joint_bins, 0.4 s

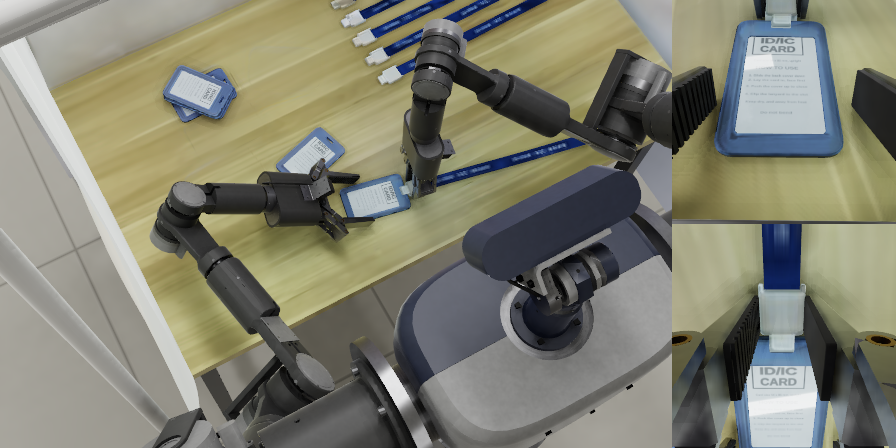R joints -55 87 48 -95 28 118 150, 384 -125 17, -1 -1 -100, -98 19 1, 25. L joints 59 112 64 63 -21 -107 -74, 400 -32 18, -18 -81 -56, -98 20 1, 74. Camera -137 310 1518, 32 -17 -93, -48 -88 0

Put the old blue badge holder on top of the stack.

128 128 128 128 128 128 128 51 129 128 124 124 130 132 133 253
